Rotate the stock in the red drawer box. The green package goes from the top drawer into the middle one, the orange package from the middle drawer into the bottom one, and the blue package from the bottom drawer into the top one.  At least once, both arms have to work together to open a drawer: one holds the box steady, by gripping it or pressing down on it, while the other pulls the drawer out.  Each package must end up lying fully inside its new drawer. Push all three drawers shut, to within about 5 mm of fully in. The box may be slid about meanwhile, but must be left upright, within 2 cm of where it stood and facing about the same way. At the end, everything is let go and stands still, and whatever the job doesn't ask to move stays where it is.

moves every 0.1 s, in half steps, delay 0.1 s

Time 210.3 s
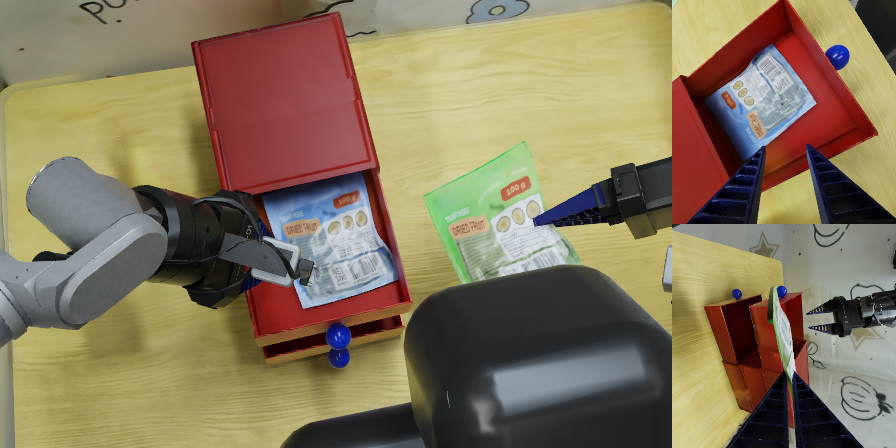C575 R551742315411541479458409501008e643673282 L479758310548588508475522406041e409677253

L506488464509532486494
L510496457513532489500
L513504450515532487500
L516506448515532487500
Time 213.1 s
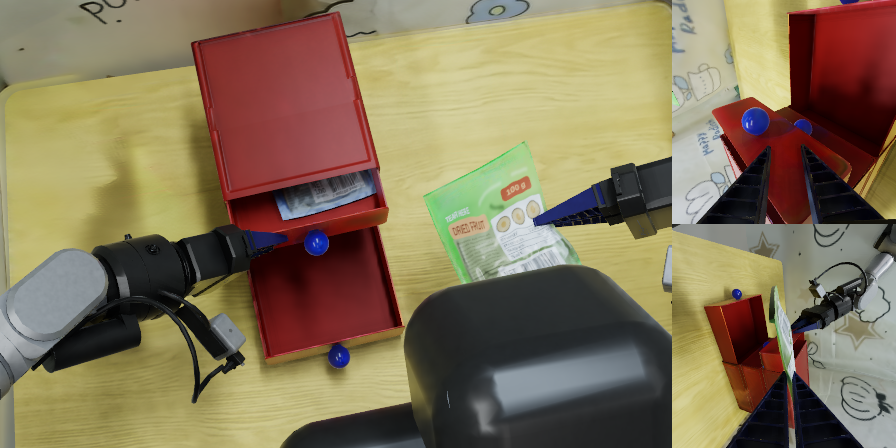C575 R551742315411541479458409501007e643673282 L481771319573561531441579485031e405692245

L490500537504496501500
L491500531
L492500525502498500500
L493500521
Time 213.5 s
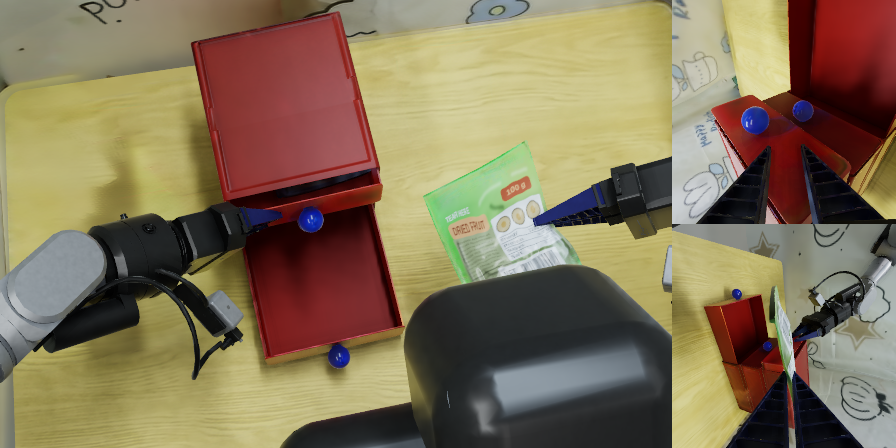C575 R551742315411541479458409501007e643673282 L480771325572560534441579486031e406694247

L495500515502498500500
L495500513
L495500513
L495500513
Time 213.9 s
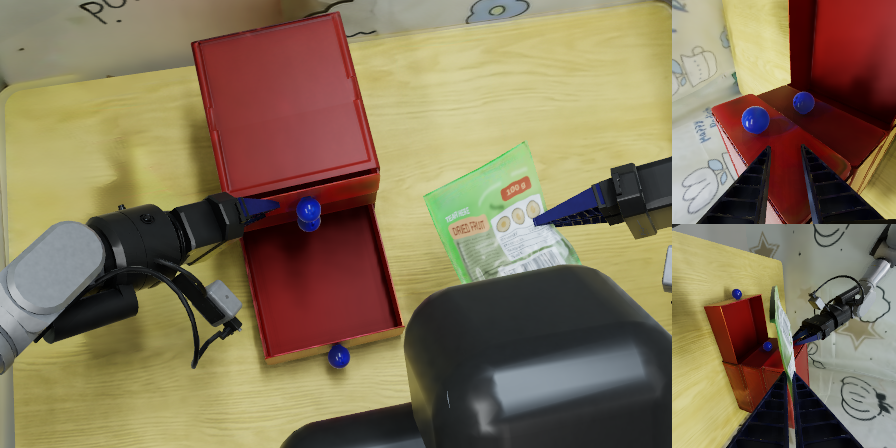C575 R551742315411541479458409501007e643673282 L479771329572560535441579485031e406695249

L495500513
L495500511
L496500507
L497500505
